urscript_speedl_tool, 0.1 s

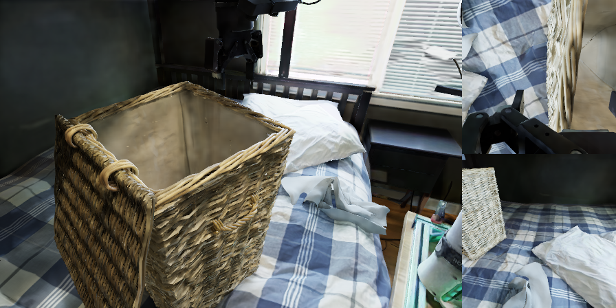R 13 178 589, 4 100 1, -71 4 -71, 85. Camera 734, 0 52 85, 100 -1 0

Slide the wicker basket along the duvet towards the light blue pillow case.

speedl(in_tool([0.000, 0.000, 0.000, 0.02, -0.01, 0.04]), a=5)
rq_move(0)
